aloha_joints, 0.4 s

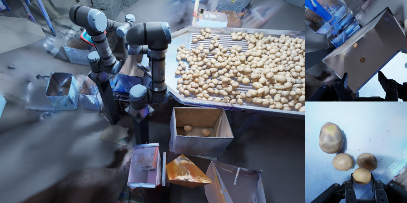R joints -38 -103 -126 -40 90 104, 387 22 18, 0 0 -100, -79 -61 0, 37. L joints -71 -82 -137 -51 90 -63, 369 241 80, 0 0 -100, 99 -14 0, 71. Camera -490 -894 1203, 41 43 -80, 72 -70 0
[-1.231, -1.425, -2.392, -0.897, 1.573, -1.099, 0.81, -0.672, -1.806, -2.202, -0.702, 1.568, 1.815, 0.42]

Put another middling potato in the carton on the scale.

[-1.231, -1.425, -2.392, -0.897, 1.573, -1.099, 0.80, -0.672, -1.770, -2.189, -0.752, 1.568, 1.814, 0.00]
